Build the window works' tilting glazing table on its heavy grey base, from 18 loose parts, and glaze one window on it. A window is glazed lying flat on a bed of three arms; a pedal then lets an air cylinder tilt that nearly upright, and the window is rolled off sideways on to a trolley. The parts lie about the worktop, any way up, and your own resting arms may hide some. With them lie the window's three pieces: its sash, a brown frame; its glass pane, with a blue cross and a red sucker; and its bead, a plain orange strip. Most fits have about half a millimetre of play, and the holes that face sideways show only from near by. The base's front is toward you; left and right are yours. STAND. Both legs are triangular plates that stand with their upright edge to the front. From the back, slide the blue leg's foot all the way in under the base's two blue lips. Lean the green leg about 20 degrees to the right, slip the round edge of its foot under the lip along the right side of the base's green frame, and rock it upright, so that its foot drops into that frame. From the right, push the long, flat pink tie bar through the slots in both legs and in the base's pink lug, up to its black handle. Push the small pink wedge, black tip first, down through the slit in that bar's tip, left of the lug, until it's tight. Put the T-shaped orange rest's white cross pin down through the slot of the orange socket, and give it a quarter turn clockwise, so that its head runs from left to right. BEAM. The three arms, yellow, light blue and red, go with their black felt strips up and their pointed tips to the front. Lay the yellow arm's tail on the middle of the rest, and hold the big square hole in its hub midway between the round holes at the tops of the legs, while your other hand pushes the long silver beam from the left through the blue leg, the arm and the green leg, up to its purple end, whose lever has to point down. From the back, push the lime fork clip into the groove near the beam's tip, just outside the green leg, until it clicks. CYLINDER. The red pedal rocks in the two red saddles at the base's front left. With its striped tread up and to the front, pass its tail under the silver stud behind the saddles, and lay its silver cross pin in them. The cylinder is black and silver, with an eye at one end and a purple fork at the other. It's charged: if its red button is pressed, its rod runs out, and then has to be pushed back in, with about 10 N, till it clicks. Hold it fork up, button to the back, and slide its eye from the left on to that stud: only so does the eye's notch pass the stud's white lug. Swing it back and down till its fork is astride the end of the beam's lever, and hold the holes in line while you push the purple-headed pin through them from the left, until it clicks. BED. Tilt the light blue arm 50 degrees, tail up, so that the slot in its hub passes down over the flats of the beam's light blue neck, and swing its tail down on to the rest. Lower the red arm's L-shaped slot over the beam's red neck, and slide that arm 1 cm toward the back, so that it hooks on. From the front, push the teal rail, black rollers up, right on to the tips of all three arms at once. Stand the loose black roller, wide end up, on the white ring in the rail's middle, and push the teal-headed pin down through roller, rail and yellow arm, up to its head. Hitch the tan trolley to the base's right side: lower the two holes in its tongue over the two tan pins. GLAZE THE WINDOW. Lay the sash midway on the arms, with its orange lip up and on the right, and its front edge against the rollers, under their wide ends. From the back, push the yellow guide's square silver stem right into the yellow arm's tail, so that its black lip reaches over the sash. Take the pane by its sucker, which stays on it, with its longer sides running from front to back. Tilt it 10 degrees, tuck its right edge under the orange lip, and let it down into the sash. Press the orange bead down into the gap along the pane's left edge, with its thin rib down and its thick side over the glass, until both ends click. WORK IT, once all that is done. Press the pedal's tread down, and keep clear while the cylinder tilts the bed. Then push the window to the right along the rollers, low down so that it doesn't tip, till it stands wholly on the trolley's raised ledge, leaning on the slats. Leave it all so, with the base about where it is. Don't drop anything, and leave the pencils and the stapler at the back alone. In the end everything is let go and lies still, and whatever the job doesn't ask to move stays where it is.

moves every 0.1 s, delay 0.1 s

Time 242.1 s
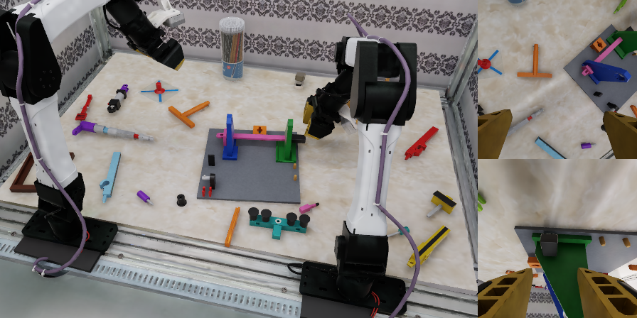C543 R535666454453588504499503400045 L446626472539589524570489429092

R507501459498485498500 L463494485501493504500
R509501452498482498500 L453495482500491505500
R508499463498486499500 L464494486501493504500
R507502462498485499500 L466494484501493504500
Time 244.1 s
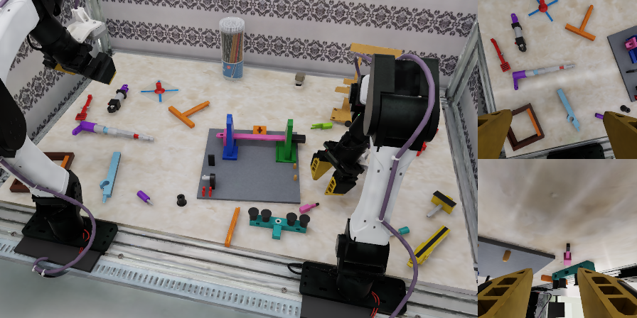C543 R539675413456588482542502409045 L409625452520590539591498458092

R501505489499496500500 L491501489499497502500
R501506489499496500500 L490502489499497502500
R501506488499496501500 L491502489499498502500
R501504491499497500500 L493501491
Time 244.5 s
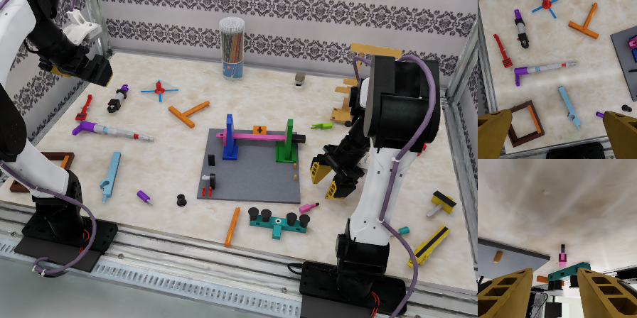C543 R539676411456588481544502410045 L407625451519590539592498460092

R502503494 L495501493
R501502494 L496501494
R501502494 L496501494
R501502494 L496501494
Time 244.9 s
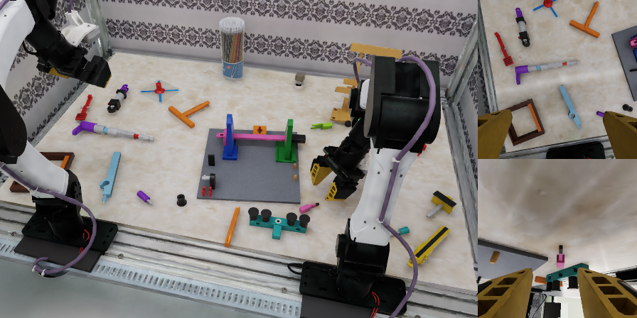C543 R539676411456588481545503411045 L407625450518590539592499460092

R501502495 L496501495
R501501496 L497500496
R500501497 L498500498
R500500498
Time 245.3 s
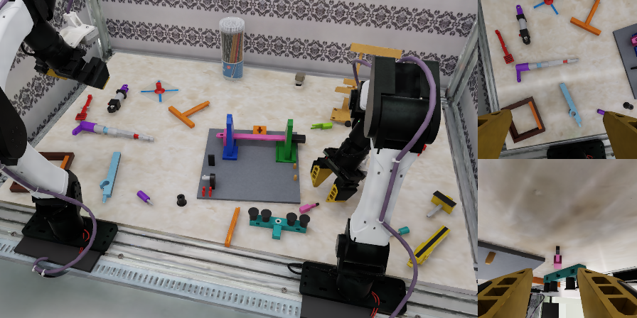C543 R540677410457588480546502411045 L406625449517591539592499461092

hold
hold
hold
R496504497498500501472
R492509496498500501472
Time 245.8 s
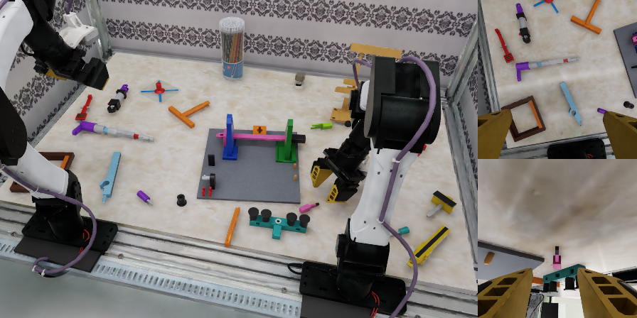C543 R540677410457588480546502411031 L406625449517591539592499461092

R490512496498500501485
R489514499499501500500
R490513502
R491512502
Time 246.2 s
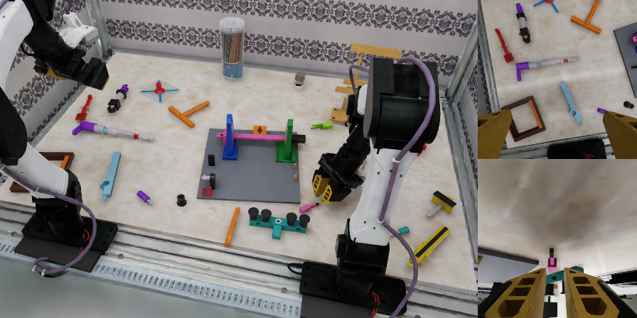C543 R538680407457588478547501412016 L406625449517591539592499461092

R492512502
R492512502
R491512502499502501500
R491512501
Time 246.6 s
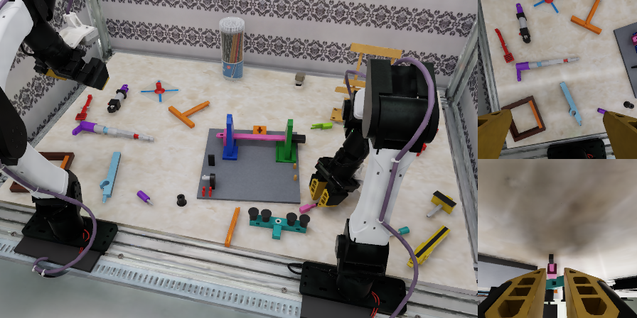C543 R537682407458588479547501412016 L406625449517591539592499461092

R492510501
R493508501498502502500
R494506503498501502500
R494506502498501502500
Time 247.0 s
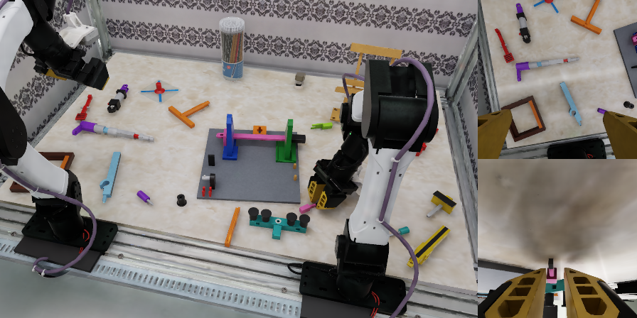C543 R537683407458588479547501411016 L406625449517591539592499461092

R494505502
R494504503
R494503503
R496501503
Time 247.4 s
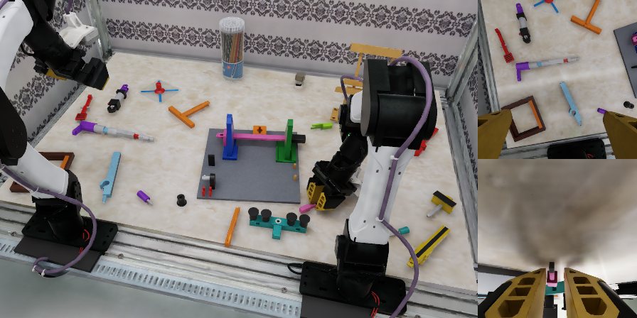C543 R536684406457587477546500411016 L406625449517591539592499461092

R498500503
R499500502
R500500502
hold
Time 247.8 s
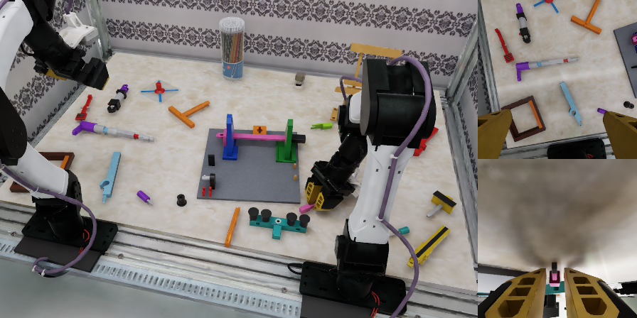C543 R535684407456587477545500411016 L406625449517591539592499461092

R501500502
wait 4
R501500501501500499484
R501500501501500499484
hold
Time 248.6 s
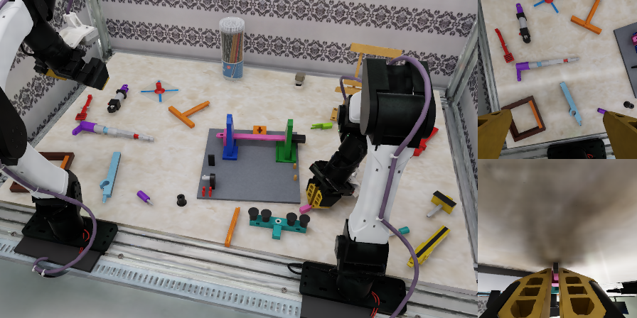C543 R535684407456587478545500411004 L406625449517591539592499461093

hold
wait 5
R500490501 L506501508502497499460
R500480501 L511503515504495497460
R499470498500500500497 L519502527509490493468
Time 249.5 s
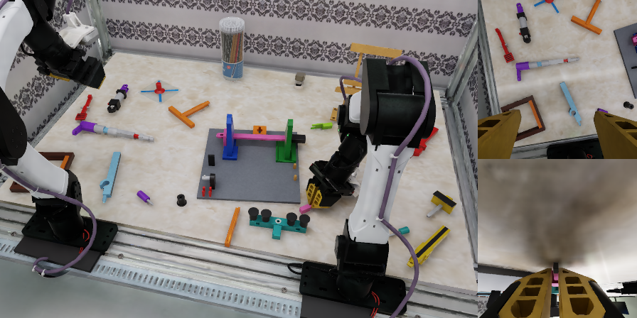C543 R535684408457587478546501411004 L406625449516590540593500462054

R497463493497500501497 L526503536512486489488
R496469486493500502497 L521504531510487490494
R488468484493499503496 L523499533511485488500
R481464486494499504496 L528497535513483485500
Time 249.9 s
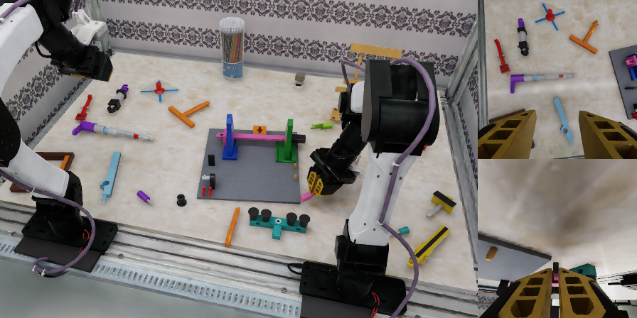C543 R535677410457589482546504411004 L413626456519586547595495470042

R482467488495500503496 L525499529511487487500
R478463492498501504496 L526499526510488486500
R475462492499502504496 L527497525510488485500
R470458494501501505496 L532498523510489484500
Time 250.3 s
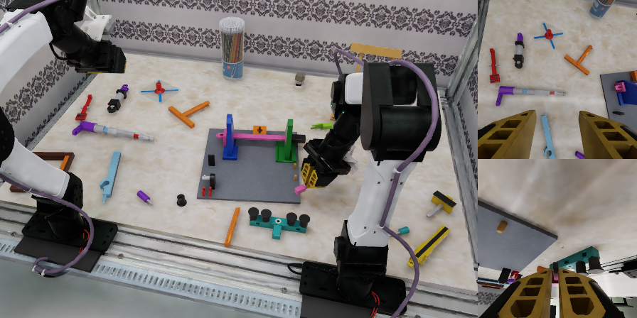C543 R529669411458589483549506413004 L421626463523578558597485481042

R470460503507503503496 L538497522510489480500
R471467509511504501496 L542496521510488477500
R479477507508505501496 L534494518509490481500
R485484521513506500496 L537492515509490479500
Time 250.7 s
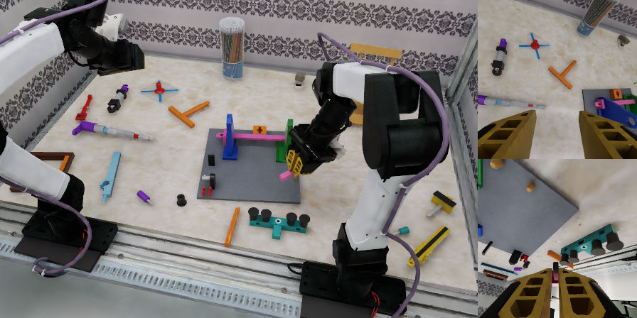C543 R521660412458590491550514415004 L431627466530572563595472486042

R489488535519506499496 L540491514508490476500
R492490532517505499496 L533494511507492480500
R490487537521505499496 L535492508506492478500
R490486542524507499496 L538490507506492475500
